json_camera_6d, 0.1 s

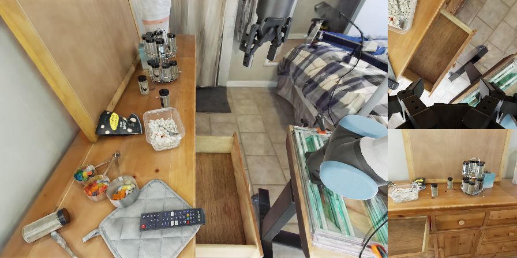R 174 -181 500, -3 72 69, 83 -37 42, 85. Camera 539, 0 -73 -69
{"arm": {"position": [0.174, -0.181, 0.500], "rotation": [-0.559, -0.584, 0.589, 0.829, -0.371, 0.419], "gripper": 0.085}}

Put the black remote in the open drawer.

{"arm": {"position": [0.163, -0.162, 0.497], "rotation": [-0.605, -0.571, 0.554, 0.795, -0.399, 0.457], "gripper": 0.072}}
